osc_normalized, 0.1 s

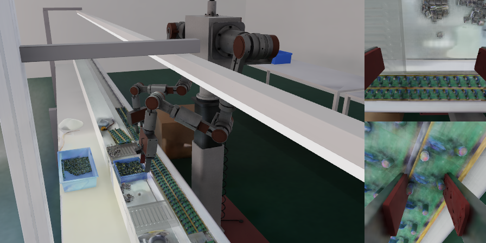R 233 -622 12, -8 0 -100, -91 -40 7, 32. L 415 198 174, 15 -1 -99, -3 -100 1, 84. Base. Camera 756 1537 886, -34 -87 -34, -93 37 0

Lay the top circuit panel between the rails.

[0.010, 0.002, -0.004, 0.000, 0.000, 0.000, 1.00, 0.000, 0.000, 0.000, 0.000, 0.000, 0.000, -1.00, 0.000, 0.000, 0.000]
